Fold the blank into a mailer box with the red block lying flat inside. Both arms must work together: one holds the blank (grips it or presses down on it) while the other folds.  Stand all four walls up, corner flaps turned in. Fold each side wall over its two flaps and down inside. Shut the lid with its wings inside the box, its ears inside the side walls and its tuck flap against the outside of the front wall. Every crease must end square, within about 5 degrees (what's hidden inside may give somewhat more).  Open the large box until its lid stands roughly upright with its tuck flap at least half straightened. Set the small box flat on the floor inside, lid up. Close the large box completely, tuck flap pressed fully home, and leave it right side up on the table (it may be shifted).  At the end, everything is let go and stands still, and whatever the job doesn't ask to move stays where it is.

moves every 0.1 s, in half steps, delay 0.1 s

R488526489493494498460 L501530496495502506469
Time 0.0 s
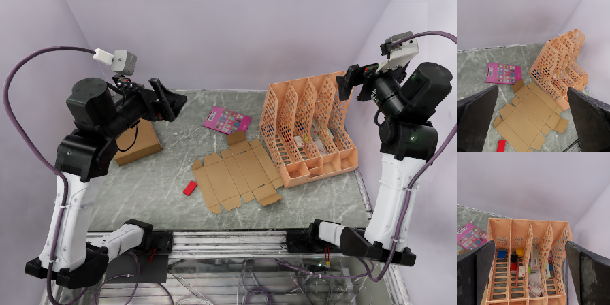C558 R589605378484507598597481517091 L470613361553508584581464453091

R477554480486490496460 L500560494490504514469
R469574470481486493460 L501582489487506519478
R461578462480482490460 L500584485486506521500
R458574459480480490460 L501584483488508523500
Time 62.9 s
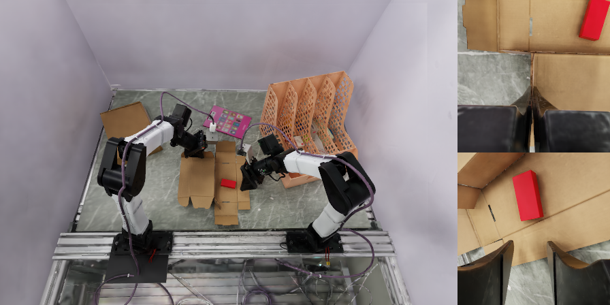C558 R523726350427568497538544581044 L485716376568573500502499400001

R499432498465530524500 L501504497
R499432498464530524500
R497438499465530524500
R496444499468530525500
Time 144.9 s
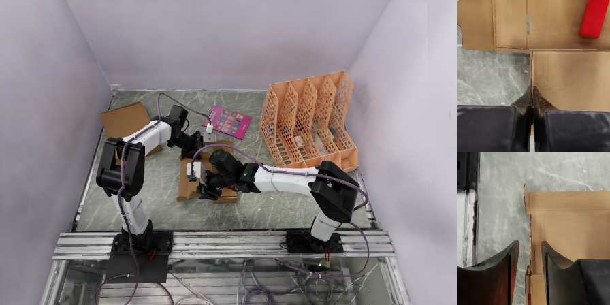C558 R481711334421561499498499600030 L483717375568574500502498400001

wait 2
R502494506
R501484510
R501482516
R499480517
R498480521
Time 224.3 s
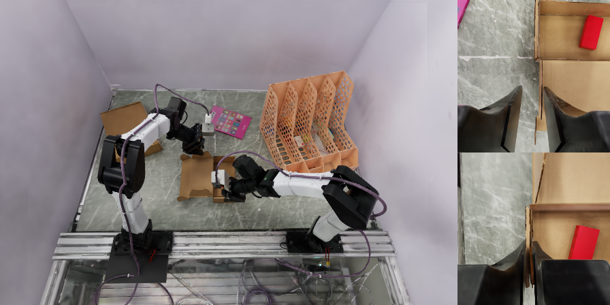C558 R504724334428569499498500600008 L485710379574568499501497400029

L503492489
L503488484
L504486480
L507478477
L513468475
L514462472
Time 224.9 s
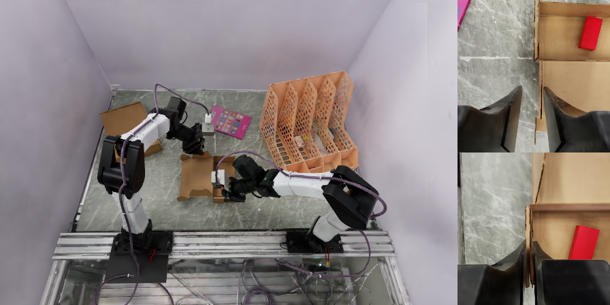C558 R504724334428569499498500600008 L485709379574567499501497400029

L516460472
L516466476
L512474484
L507478489
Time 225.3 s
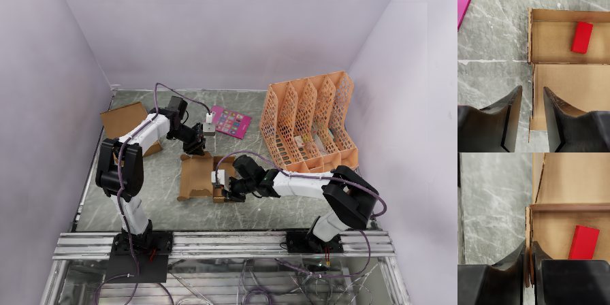C558 R504724334428569499498500600008 L486706376574567498501496400029

L506480494
L505480494
L505480494
L505480496
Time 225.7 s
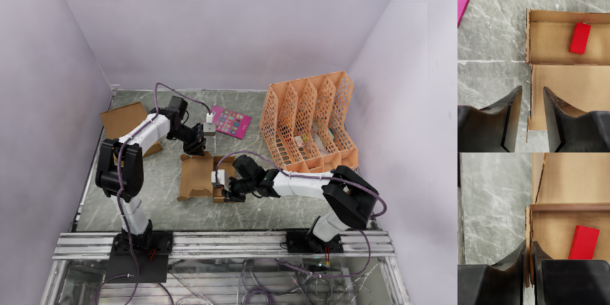C558 R504724334428569499498500600008 L487706376574567498501496400029

L503486497
L500494500
L496504501
L497506503
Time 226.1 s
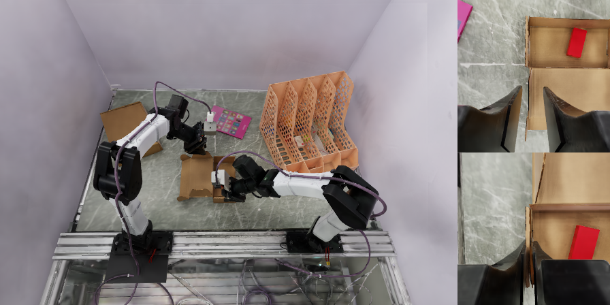C558 R504724334428569499498500600008 L488703375575567499501497400029

L497506503
L497506503
L497506503
L498506501
L498504501
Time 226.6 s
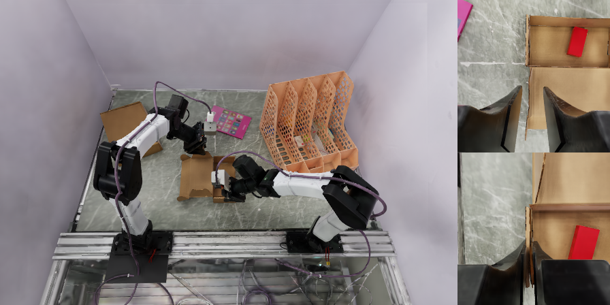C558 R504724334428569499498500600008 L487703375574567500502497400029

L498504501
L500504500
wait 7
L519504494
L540506487
L559508481
L567508479
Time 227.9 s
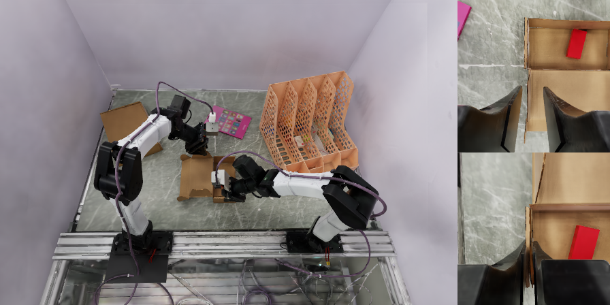C558 R504724334428569499498500600008 L490703374574568499501497400029

L562512478
L559512479
L553522488500494500500
L548534493502494499500
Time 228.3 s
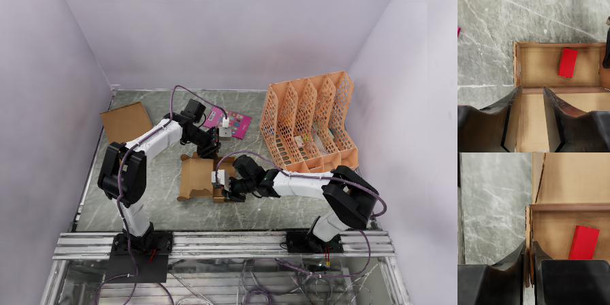C558 R504724334428569499498500600008 L501704370573568497499497400029

L544546499502494499500
L542556501500494500500
L530548503500494500500
L528546504
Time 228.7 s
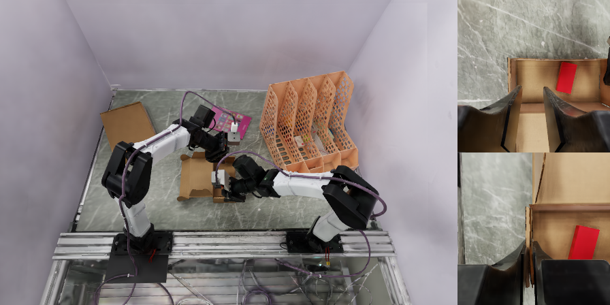C558 R504724334428569499498500600008 L508709369573568498499497400029

L526540502
L528538502
L521534500
L513534500
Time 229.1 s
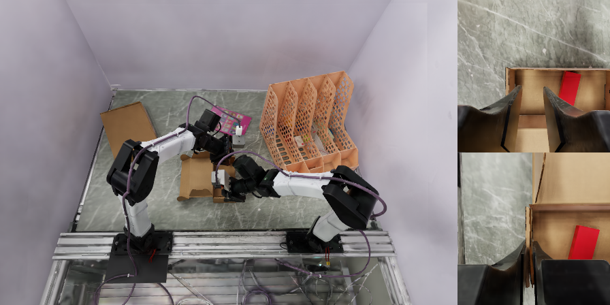C558 R504724334428569499498500600008 L512713369573568499500498400029

L507534502
L506536500
L506538498
L508536498
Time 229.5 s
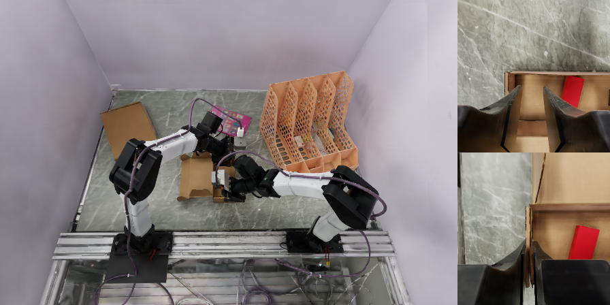C558 R504724334428569499498500600008 L513715369574568499501498400029

L508536498
L506532498
L503526497
L501520497
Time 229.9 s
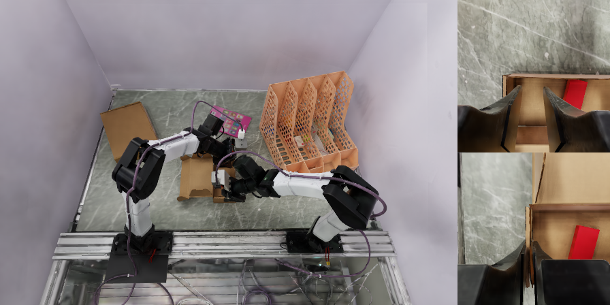C558 R504724334428569499498500600008 L514718369574568499501498400029

L501518496
L501518496
L500518494
L498516494
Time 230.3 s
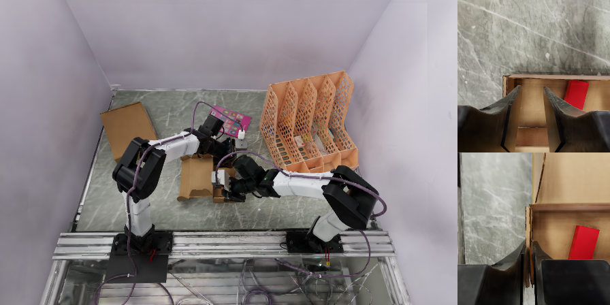C558 R504724334428569499498500600008 L514719369574568500501498400029

L499510498
L501504502
hold
hold
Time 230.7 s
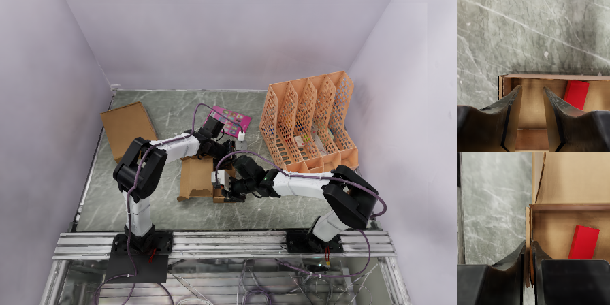C558 R504724334428569499498500600008 L514720369573568500502498400029

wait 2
L504500499
L508500499
L510498499
L513498500
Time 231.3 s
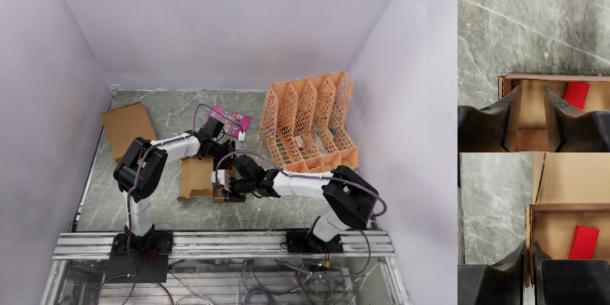C558 R504724334428569499498500600008 L514721369573568500502497400029

L514494504
L513494507
L513490508
L514488510
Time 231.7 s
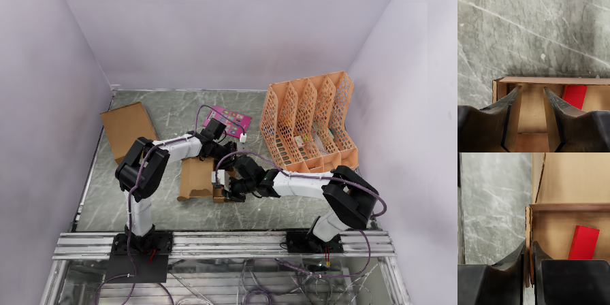C558 R504724334428569499498500600008 L515722368573569499502496400029

L512486511
L512484513
L511484513
L511484513
L511482513
L511482513
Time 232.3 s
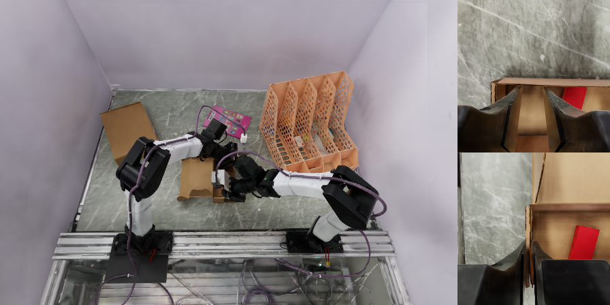C558 R504724334428569499498500600008 L516723367572569498502496400029

L507486510
L503492503
hold
L496496499
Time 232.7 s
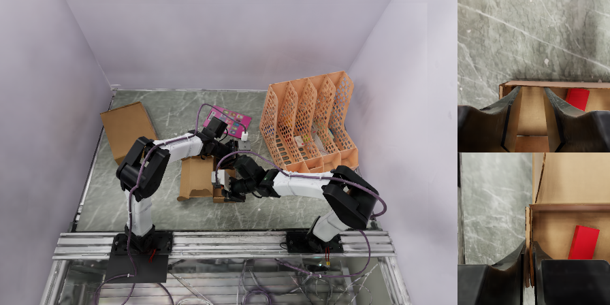C558 R504724334428569499498500600008 L517721369573568500502498400029

L489492499
L485488500
L481486500
L475472500
L465458501
L458444505
L454432506
L457426503503504497500
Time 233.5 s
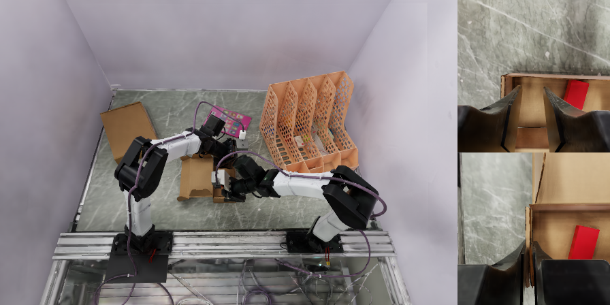C558 R504724334428569499498500600008 L513719370572570500504496400029

L458428499501506496500
L449438497499506496500
L439446498499506496500
L430450499499506496500
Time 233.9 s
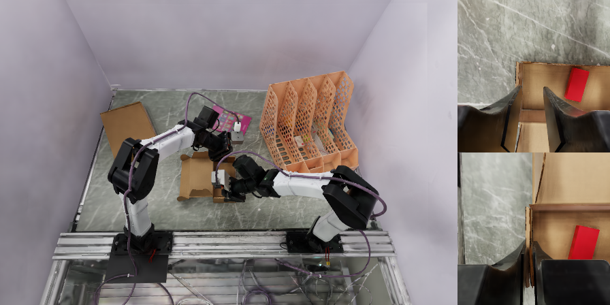C558 R504724334428569499498500600008 L508711373572569501504498400029

L430448499499508496500
L432446498501508496500
L434446496500508494500
L436458491500508494500
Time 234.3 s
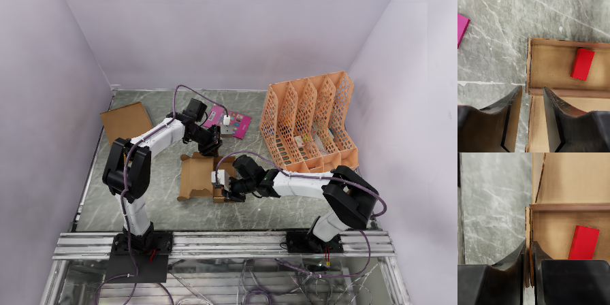C558 R504724334428569499498500600008 L500708376571570502505497400029

L439470486500508494500
L443480485500510494500
L448484483500510494500
L460482481500508494500
